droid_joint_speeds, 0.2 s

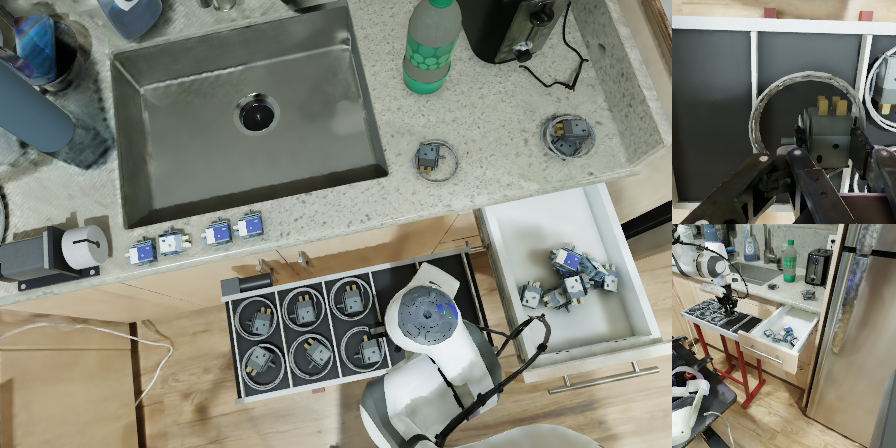R joints -6 22 16 -137 -18 158 14, 486 104 -64, 1 -1 -100, -18 98 -1, 36. Camera 444 181 850, 26 5 -97, -4 -100 -6

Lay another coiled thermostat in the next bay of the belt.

[0.10, 0.21, -0.15, 0.06, -0.13, 0.18, 0.09, 1.00]
